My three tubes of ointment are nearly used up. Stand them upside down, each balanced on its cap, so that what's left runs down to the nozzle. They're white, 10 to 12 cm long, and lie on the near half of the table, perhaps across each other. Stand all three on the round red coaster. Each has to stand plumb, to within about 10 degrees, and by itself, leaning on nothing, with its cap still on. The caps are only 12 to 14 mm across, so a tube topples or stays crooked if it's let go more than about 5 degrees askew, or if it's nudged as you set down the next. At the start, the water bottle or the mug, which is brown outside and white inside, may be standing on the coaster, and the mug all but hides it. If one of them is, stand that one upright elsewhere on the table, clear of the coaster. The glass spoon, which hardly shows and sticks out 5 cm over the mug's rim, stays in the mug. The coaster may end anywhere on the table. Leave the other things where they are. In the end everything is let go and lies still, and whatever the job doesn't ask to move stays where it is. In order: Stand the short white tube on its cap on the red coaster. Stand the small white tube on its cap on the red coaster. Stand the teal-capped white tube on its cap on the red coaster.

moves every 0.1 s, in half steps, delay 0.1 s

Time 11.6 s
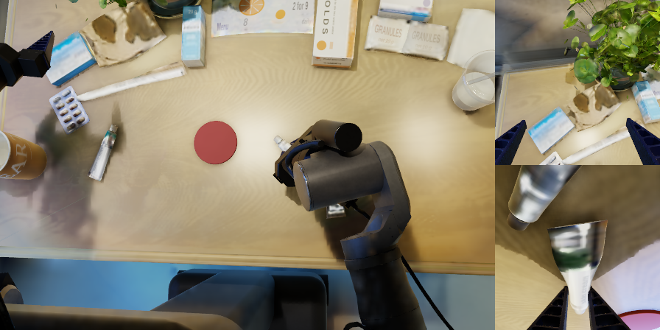C579 R489708284476594524429500430021e526635201 L390646323511559580599502485103e379640217

R500452497503494500490
R498462497509484499490
R495478494512476496490
R491490491515472497490
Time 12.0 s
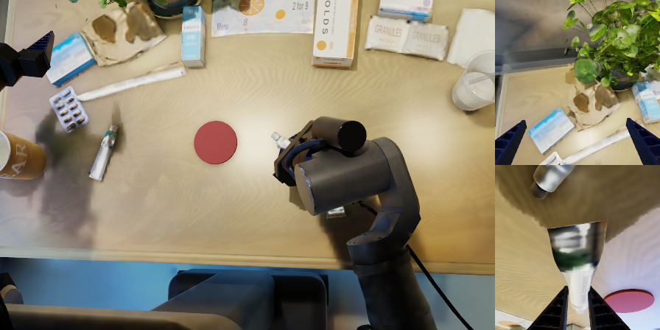C579 R489701284475593526435504424021e528634200 L390646323511559580599502485103e379640217

R490496493516468498490
R490500490516466495490
R493502490517468493490
R489502488518468494490
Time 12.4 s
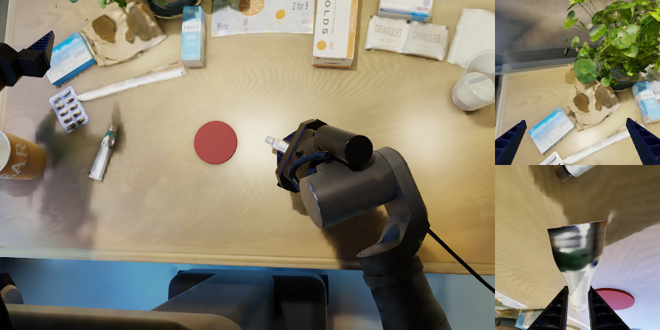C579 R487699283471590532455516412021e533631198 L390646323511559580599502485103e379640217

R490500490518468494490
R490500490517468493490
R490500490520468493490
R490500490520470493490e512488486
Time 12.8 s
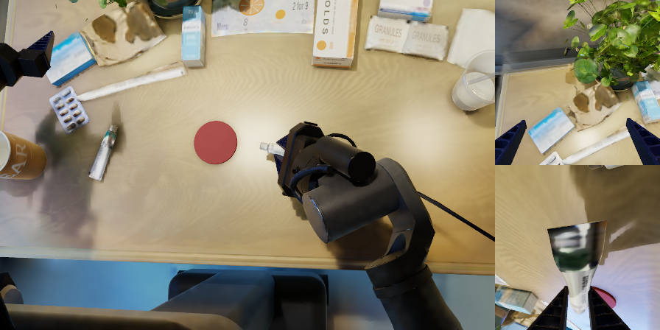C579 R485699283467587538478531408021e538628196 L390646323511559580599502485103e379640217

R491502487519470491490e512490489
R489498491520470493490
R490500490519470491490
R490502490520470490490
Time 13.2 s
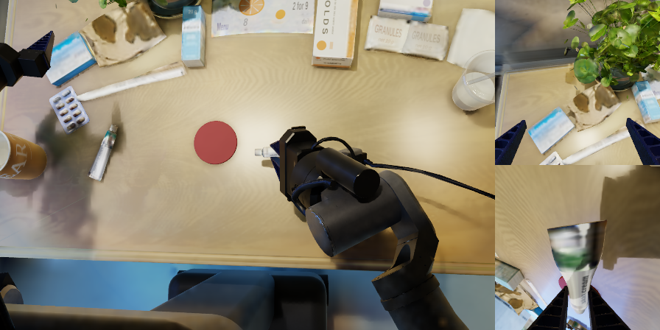C579 R482698282463582543500546411021e541625194 L390646323511559580599502485103e379640217

R490502490522470489490
R491502487520472490490
R492502489520472490490
R492502489521472487490
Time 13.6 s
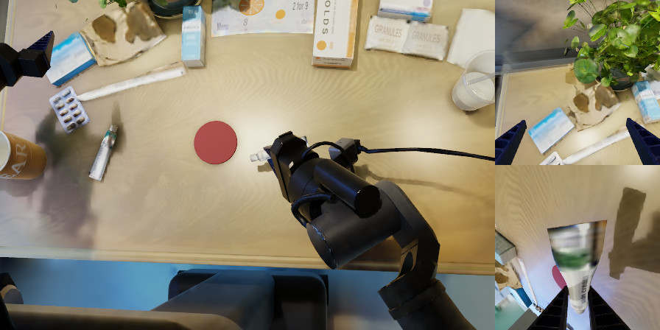C579 R480697281459577548522560423021e545622194 L390646323511559580599502485103e379640217

R492502489522474486490e508490494
R489500491523474488490
R489502488522474489490
R492502489522474486490
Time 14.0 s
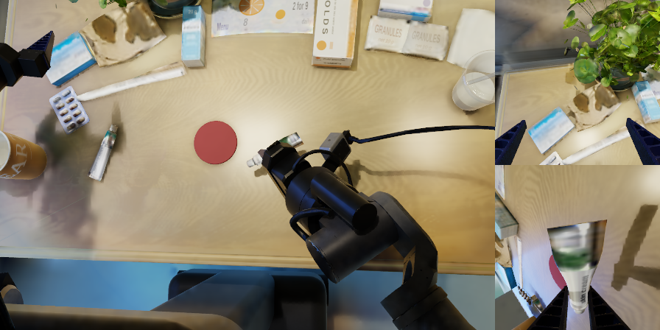C579 R478697280455572553542569441021e547620194 L390646323511559580599502485103e379640217

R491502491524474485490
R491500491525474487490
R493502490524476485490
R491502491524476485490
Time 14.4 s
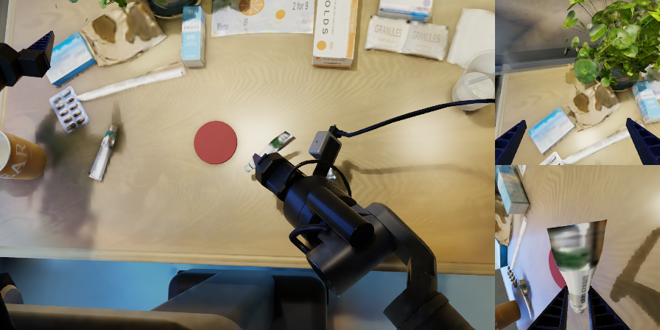C579 R476697279452566558560573467021e549618194 L390646323511559580599502485103e379640217

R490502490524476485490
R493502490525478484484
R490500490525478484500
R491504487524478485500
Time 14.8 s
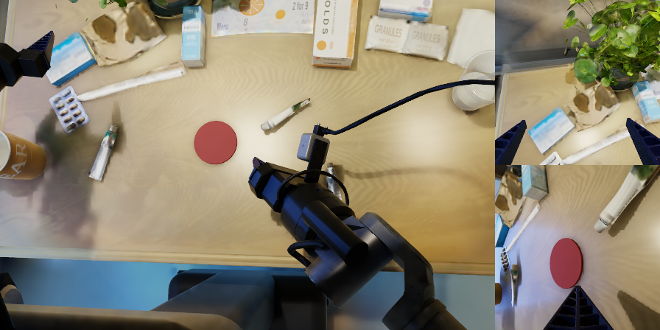C579 R474696278449560562572569492000e549618193 L390646323511559580599502485103e379640217

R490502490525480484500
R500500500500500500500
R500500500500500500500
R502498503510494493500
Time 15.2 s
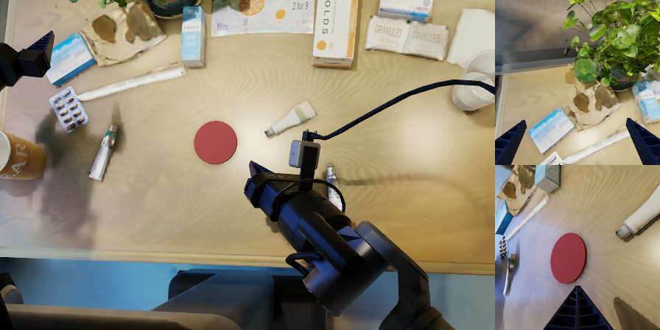C579 R472696277448557563575566502000e549618192 L390646323511559580599502485103e379640217

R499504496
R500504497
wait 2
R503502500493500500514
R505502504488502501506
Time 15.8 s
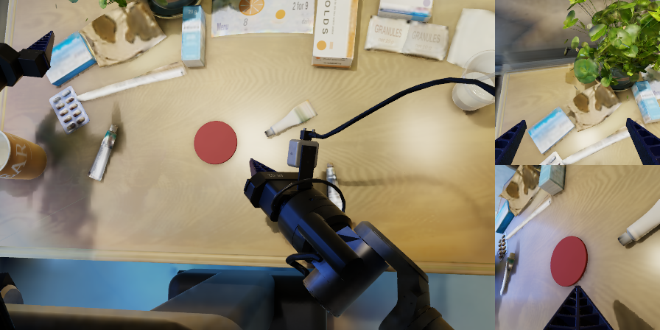C579 R473696277448558563576565503003e550617194 L390646323511559580599502485103e379640217

R511498515480504503500
R515500517470506507500
R516498523469506505506
R515500521466506505507
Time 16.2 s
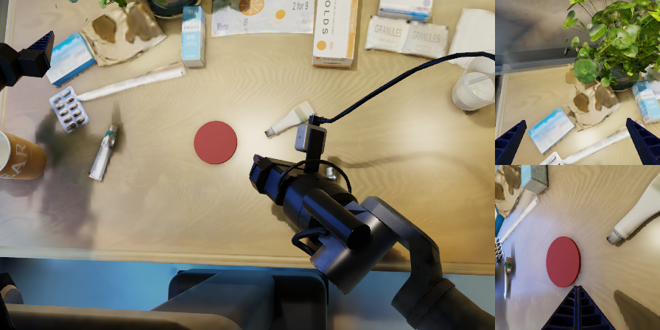C579 R475696280448566555573567489004e554615203 L390646323511559580599502485103e379640217

R516500523468508504508
R519502523468508501505
R519502519466510500506
R522500524466510500500
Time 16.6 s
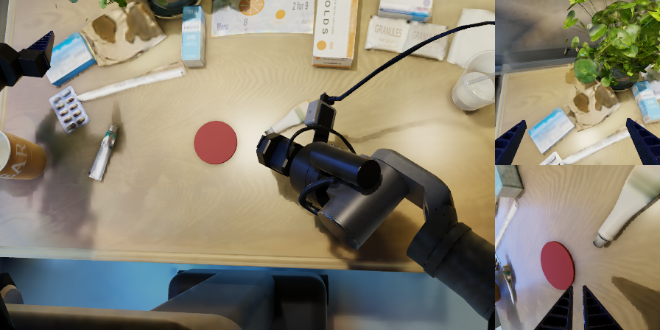C579 R478696283449576540570564467013e557610218 L390646323511559580599502485103e379640217

R521502522468510501506
R523502525469512498505e490496544
R521502522466512498506
R516500525467512499500
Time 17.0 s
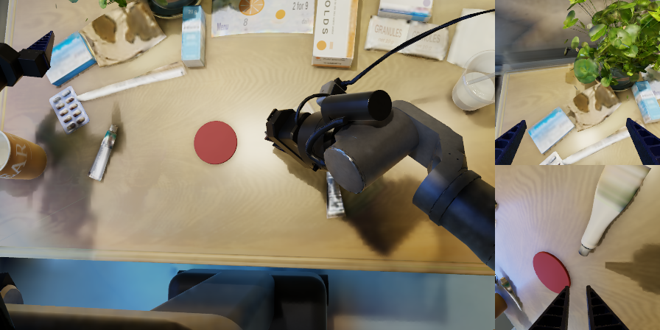C579 R482697287451584523566553446020e556607229 L390646323511559580599502485103e379640217

R519500526469512498506
R520500525469512498505
R520500525468514496507
R520502525468514494505
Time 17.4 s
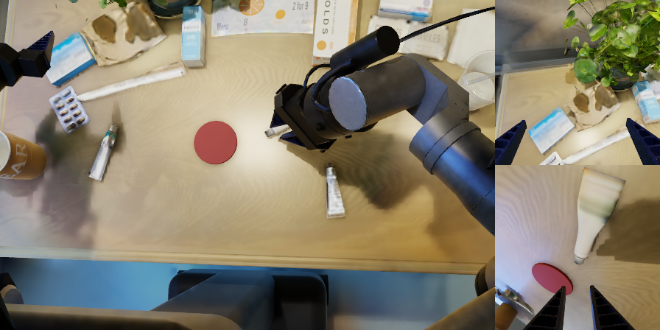C579 R485697291453588506561537430027e551608239 L390646323511559580599502485103e379640217

R518502524468514494507
R517500520471512494505
R512500513482508496500
R511500512485508496500
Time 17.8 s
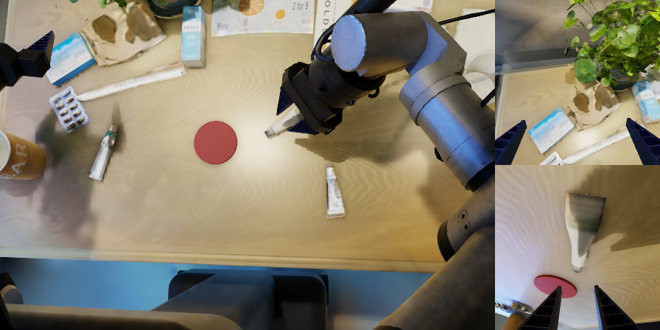C579 R488697295456589491555519419034e544608249 L390646323511559580599502485103e379640217

R509502509482508496500
R508500511482508496500
R509500509485508496500
R510500510485506496506
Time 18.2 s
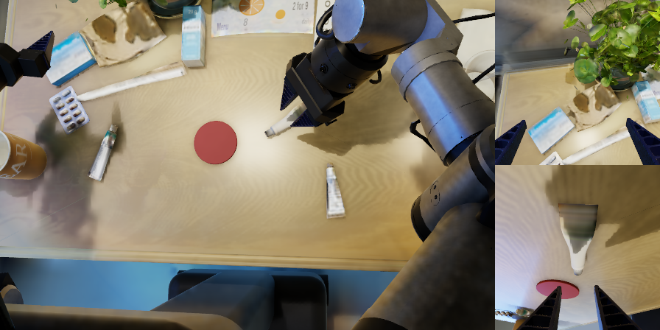C579 R490697297458589482550506414034e537608256 L390646323511559580599502485103e379640217

R510500510485506496506
R506500508490504497500
R504500502
hold
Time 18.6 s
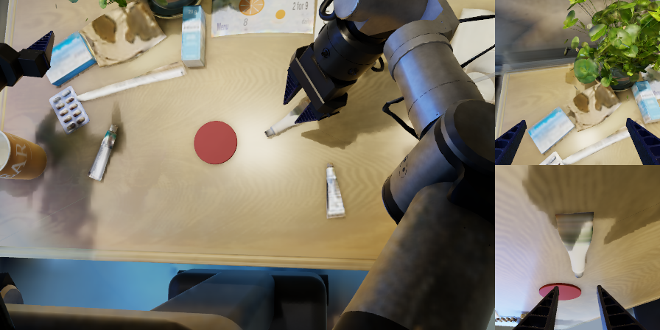C579 R491697298459588477548499413039e531608260 L390646323511559580599502485103e379640217

hold
hold
R495508496
R491518494
R485532489502498499500
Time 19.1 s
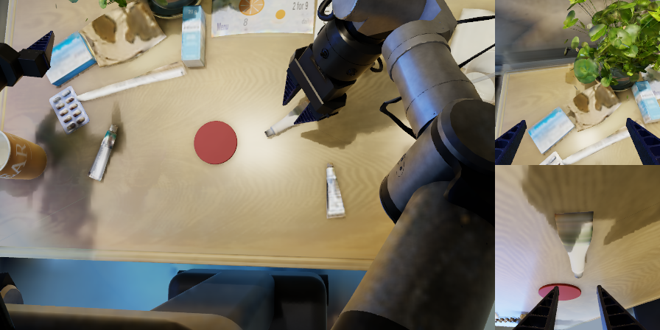C579 R491698298459588476549499413039e530608260 L390646323511559580599502485103e379640217

R487538485
R487534485500498500500
R492520493
R495518494
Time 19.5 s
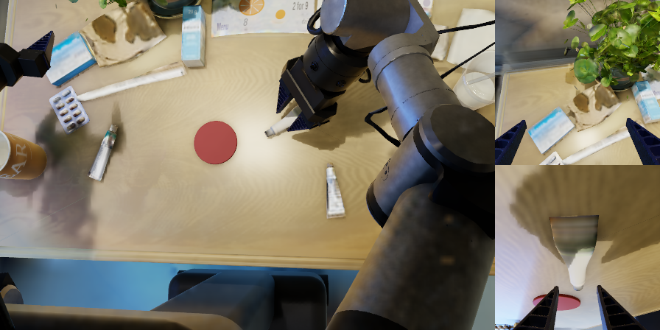C579 R487704296460588476550500413039e527611260 L390646323511559580599502485103e379640217

R496518495
R495518494
R496516495
R496514495
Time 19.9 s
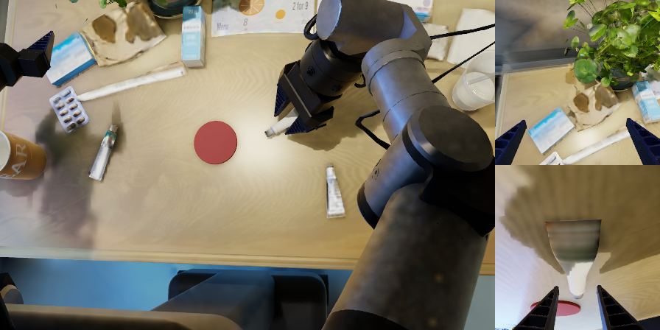C579 R486708295460588477550500413039e525612260 L390646323511559580599502485103e379640217

R496512495
R496512495
R496514495
R499510496
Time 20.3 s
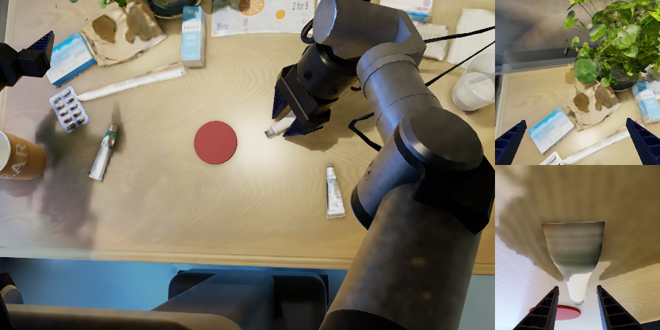C579 R485710295460588476550500413039e523613260 L390646323511559580599502485103e379640217

R502506499500498500495
R502502499500498500495
R500500500500500500490
R500500500500500500490
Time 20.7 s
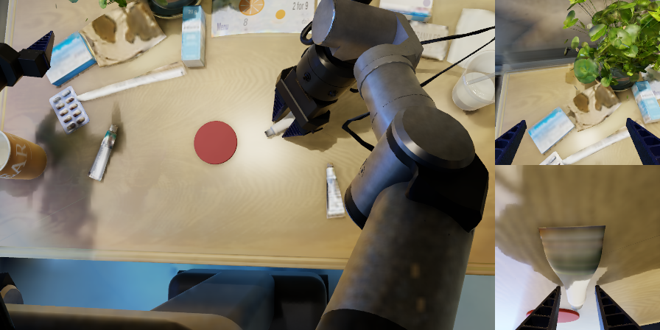C579 R485710294460588476551500414034e522613260 L390646323511559580599502485103e379640217

R503502500499502498490
R503502500500502500490
R500500500500500500490
R500500500500500500490
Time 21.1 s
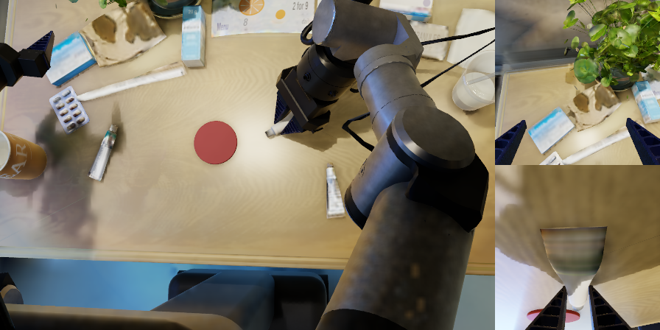C579 R485710294460588476550499413023e522613260 L390646323511559580599502485103e379640217

R500500500500500500495
R500500500500500500495
R500500500500500500495
R500500500500500500505
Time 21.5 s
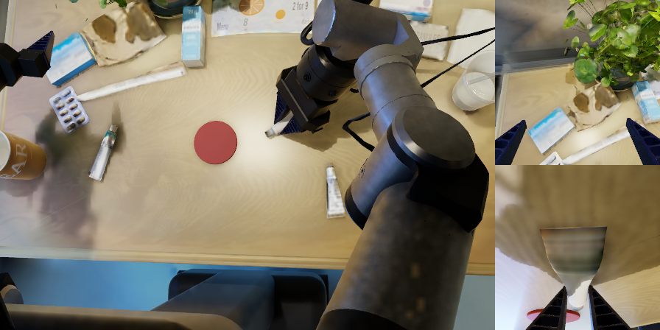C579 R485710294460588476550499413022e523613260 L390646323511559580599502485103e379640217

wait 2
R500488500
R500476500
R500462497503496500500
R496452495504496502500
R492462493514490505500
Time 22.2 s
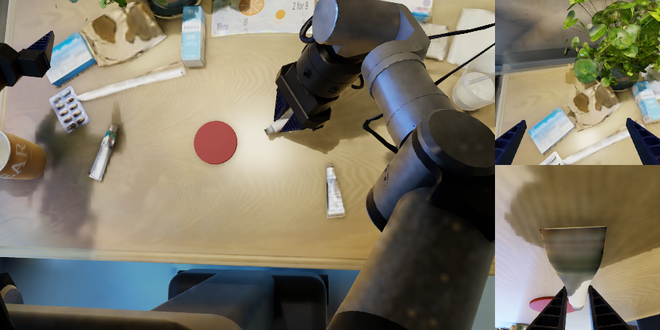C579 R485705295460589477550500414022e529612258 L390646323511559580599502485103e379640217

R490476490521484509500
R488488484525482511500
R487494485530480510500
R485496483531478509500
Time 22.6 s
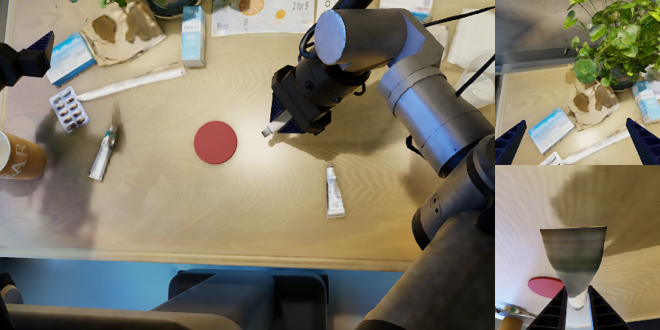C579 R484700293457589487559517421022e540610251 L390646323511559580599502485103e379640217

R485496483530478508500
R485496483530480508500
R485494483530480508500
R485496483532480506500
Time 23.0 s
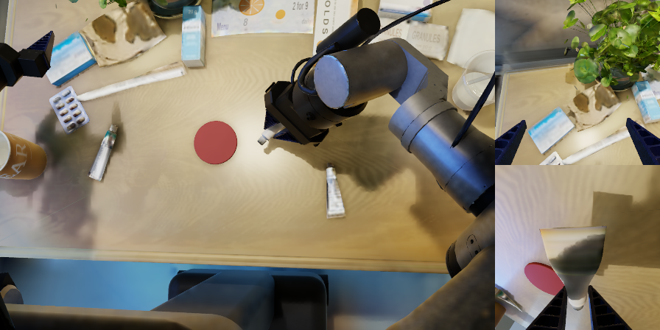C579 R481700290453588501569537438022e547610243 L390646323511559580599502485103e379640217

R485496483532480504500
R487496482532480504500
R485494483532480504500
R486496481531480502500
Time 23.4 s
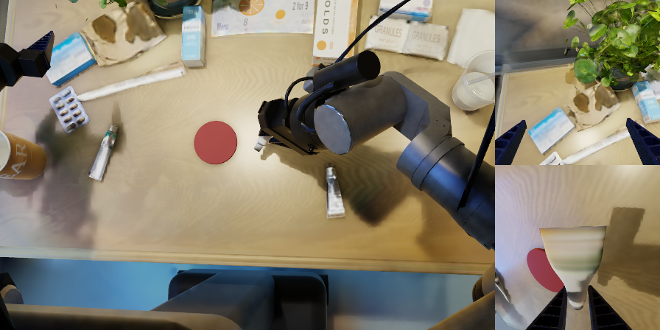C579 R479699288450585515575552460022e552610235 L390646323511559580599502485103e379640217

R486496481531480502500e513508456
R486496481530482500500e509510454
R485496483532484499500
R485494483532482499500
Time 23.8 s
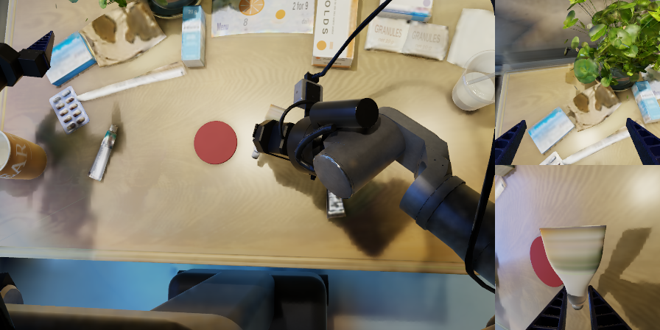C579 R476698285446579530580559488022e555611225 L390646323511559580599502485103e379640217

R487496482532482499500
R487496482533484498500
R487498479532486496500
R484496482532486496500
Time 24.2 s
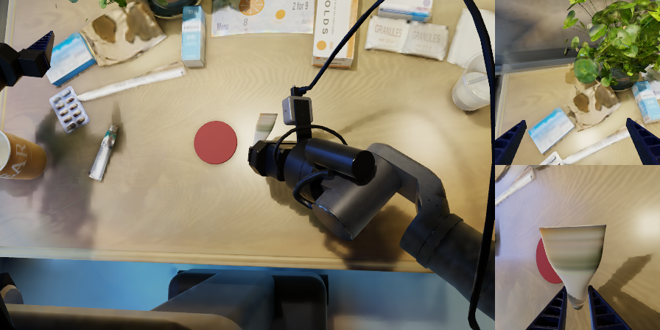C579 R474698283444573540581557510022e556612218 L390646323511559580599502485103e379640217

R484494485532486496500
R485494483534486495500
R485496483532486494500
R485496483532488494500
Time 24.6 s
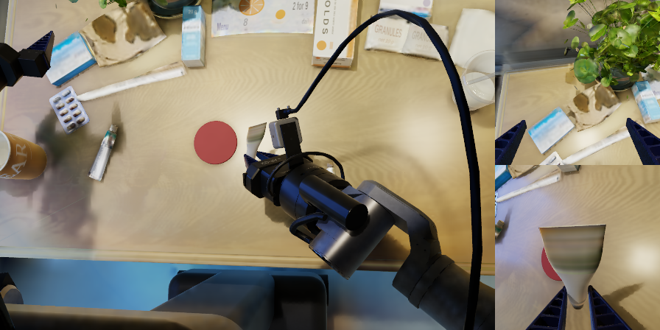C579 R471697279442562552581546535022e553615205 L390646323511559580599502485103e379640217

R487494485534490492500
R490498483531492492500
R491500484531492492500
R491500487533492491500
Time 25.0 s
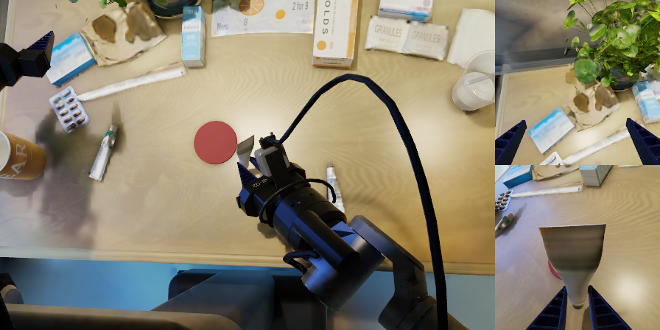C579 R469696277441552561580532550022e549618195 L390646323511559580599502485103e379640217

R492500486530492490500
R496500491518496494500
R497500492516498495500
R494498492522496494500
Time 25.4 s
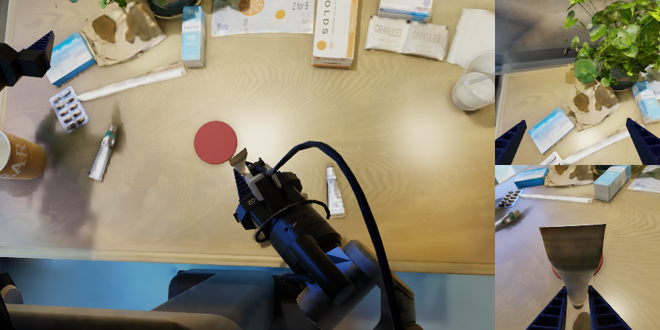C579 R467695275440543567579516559022e543621187 L390646323511559580599502485103e379640217

R496502488521496492500
R497502492517498493500
R497500492515498494500
R498500494510500497500
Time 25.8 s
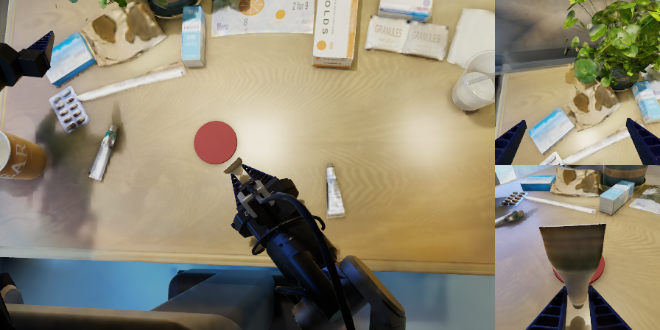C579 R465695273440536572577502563022e538622182 L390646323511559580599502485103e379640217

hold
hold
hold
hold
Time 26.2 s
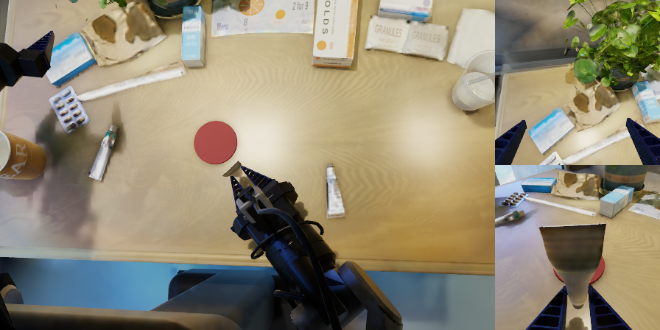C579 R465695273441535573577500563022e536623181 L390646323511559580599502485103e379640217

R494500509
R489502518
R477506536
R470510547
R464508553
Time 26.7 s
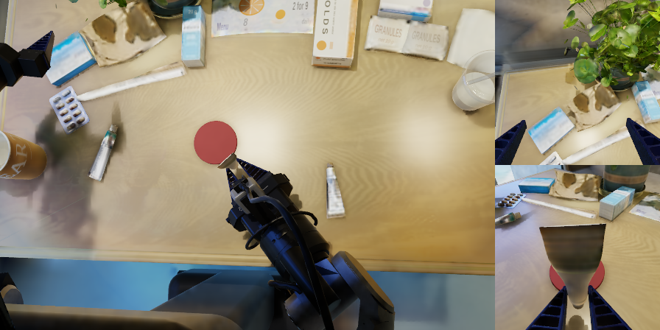C579 R462696278441535573578500563022e534626184 L390646323511559580599502485103e379640217

R463510554
R463510554
R464510553
R470516544
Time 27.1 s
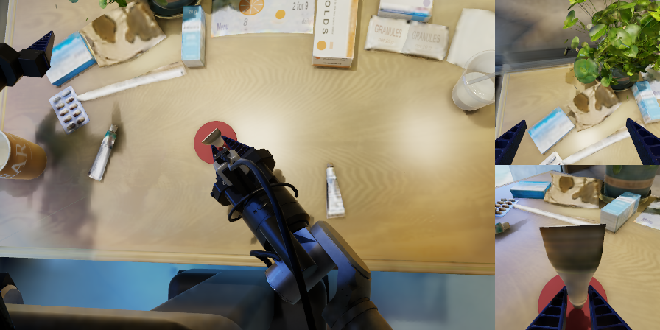C579 R455698289441534573578500563022e529632193 L390646323511559580599502485103e379640217

R476518535
R485520521
R489518513
R495514504
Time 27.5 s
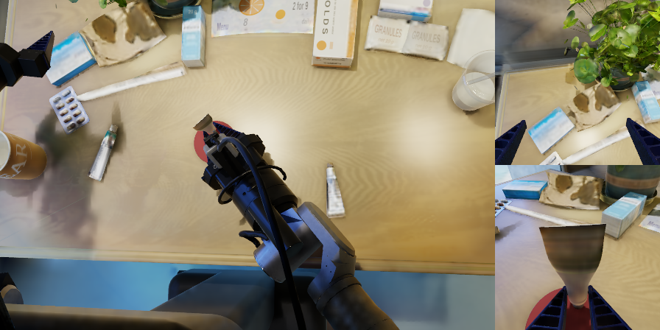C579 R451701295441534573578500563022e525635199 L390646323511559580599502485103e379640217

R497508500
R499506498
R500506497
R500506497498500497516
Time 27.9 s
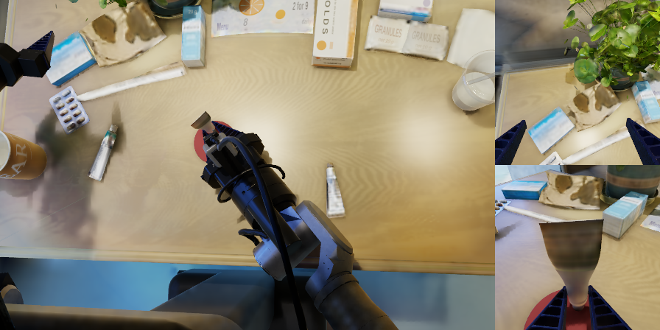C579 R451702296441533573578500563022e524636200 L390646323511559580599502485103e379640217

R500506497498500497516
R497498500500500500510
hold
hold
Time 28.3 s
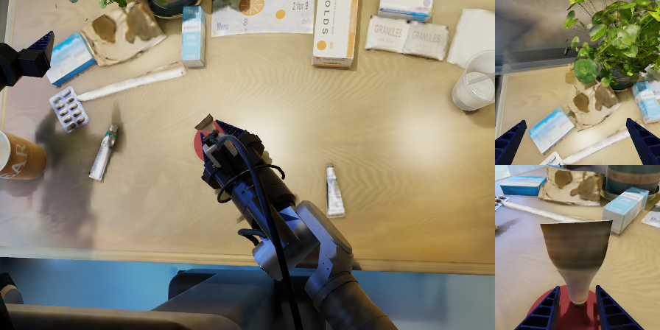C579 R451703295441535573578500563037e524636200 L390646323511559580599502485103e379640217

hold
R505498496
R509498491
R517496480
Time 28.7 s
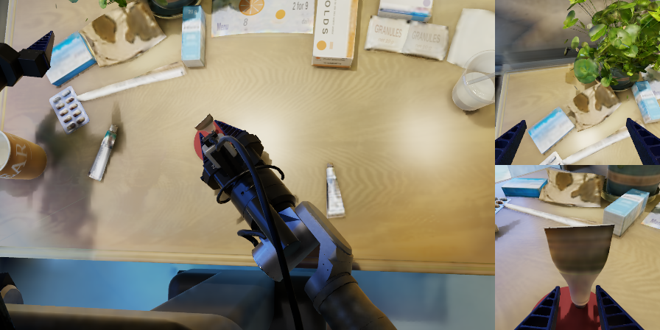C579 R451703294441535573578500563037e525635198 L390646323511559580599502485103e379640217

R524492472
R533484464
R536476461
R524484475
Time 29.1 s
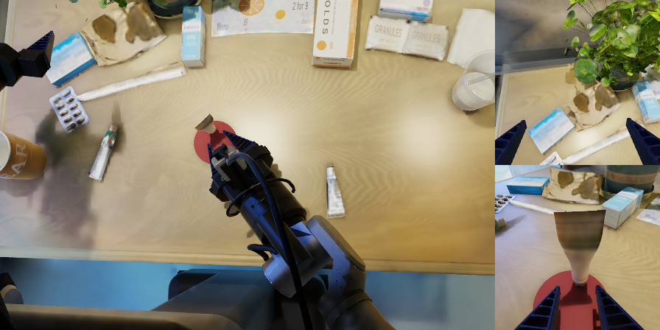C579 R456700288441535573578500563037e529632194 L390646323511559580599502485103e379640217

R527476473
R538464460
R533472461
R521478475
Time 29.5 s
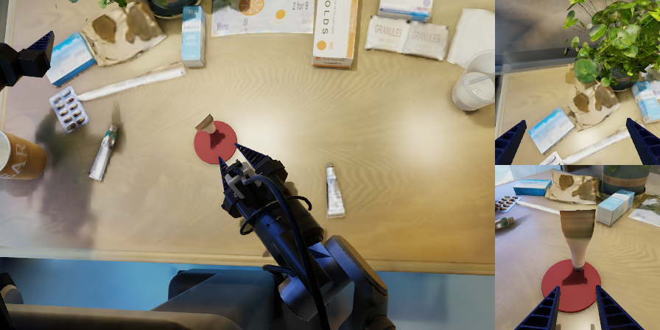C579 R462695281441535573578500563037e534627187 L390646323511559580599502485103e379640217

R512488489
R506498498
hold
hold
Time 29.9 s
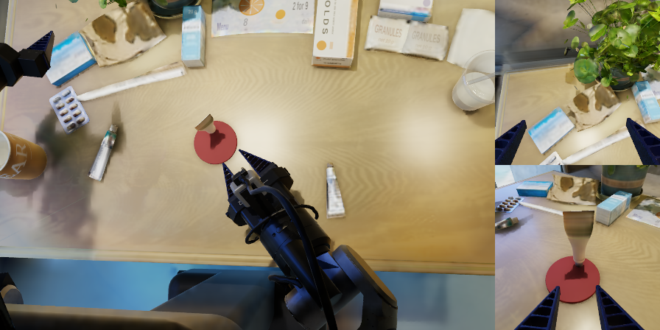C579 R464693279441535573578500563037e537624184 L390646323511559580599502485103e379640217

R507498500495502504500
R514498499490504507500
R523498498481510511500
R529498496473514517500
R534496495473514520500
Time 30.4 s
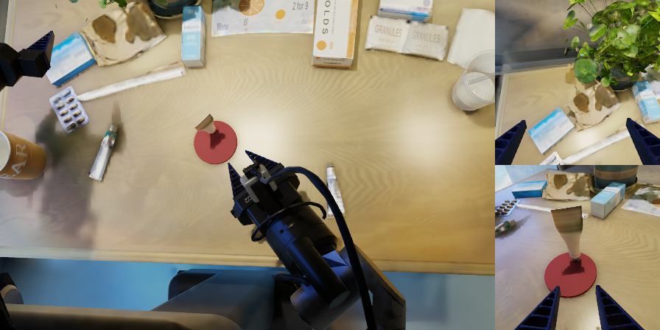C579 R467693278442539572581512558037e540622185 L390646323511559580599502485103e379640217

R535498494474514519500
R535496497473516517500
R535496497473516517500
R534496495473518517500
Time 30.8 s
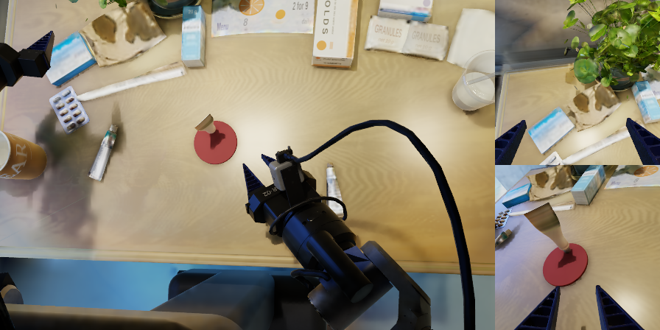C579 R474692277444545570583535543037e547617186 L390646323511559580599502485103e379640217

R535498494473518517500
R535496494473518517500
R535498494475520516500
R534498495475520516500
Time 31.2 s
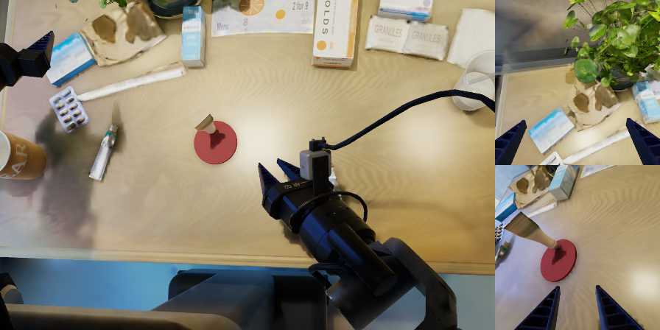C579 R481692276448552568582553523037e552612188 L390646323511559580599502485103e379640217

R534498492473520517500
R536496496475520516500
R535498494476522515500
R535498494476522515500
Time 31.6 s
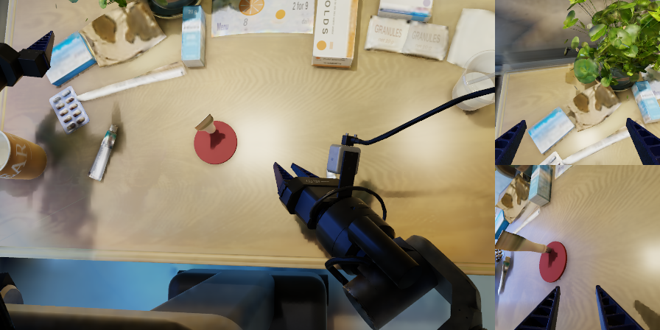C579 R488691275451558565576565499037e556607188 L390646323511559580599502485103e379640217

R534498492475522516500
R535498494476524515500
R535498494476524515500
R537498493476524515500
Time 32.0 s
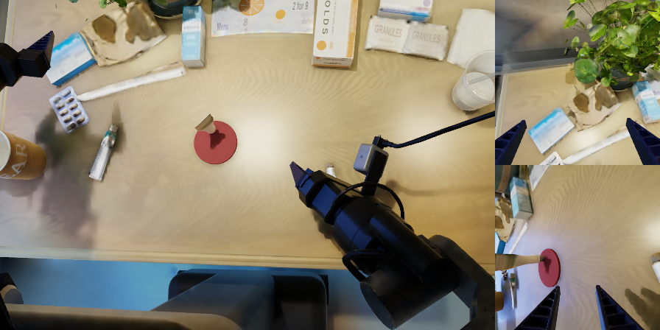C579 R495691273455564562565572474037e559602189 L390646323511559580599502485103e379640217

R536496496478524514500
R534498492478526514500
R534498492478526514500
R534498492478526514500
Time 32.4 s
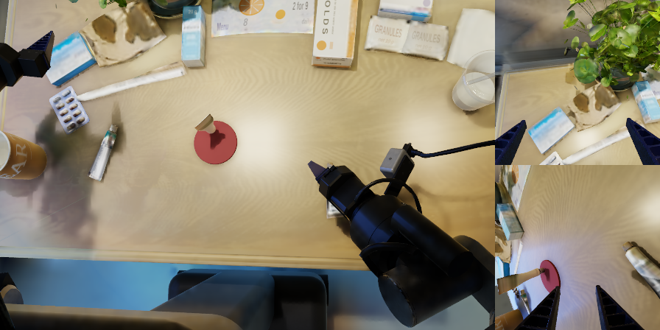C579 R503690272459569559549572451037e561598188 L390646323511559580599502485103e379640217

R532498494478526514500
R528500494478528514500
R524500495479528513500
R516500495481528514500
